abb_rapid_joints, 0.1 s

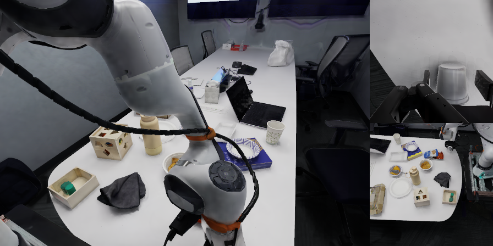R joints -21 39 -23 -133 60 161 3, 277 -367 41, 2 3 -100, 98 -22 1, 62. Camera 27 -412 649, 76 37 -53, 41 -91 -4
MoveAbsJ [-21.0,38.6,-23.4,-133.3,60.0,160.8,3.5], vmax, fine, tool0;
g_MoveTo 61.8;

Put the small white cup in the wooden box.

MoveAbsJ [-21.3,41.3,-22.5,-131.7,61.5,163.4,3.0], vmax, fine, tool0;
g_MoveTo 62.3;
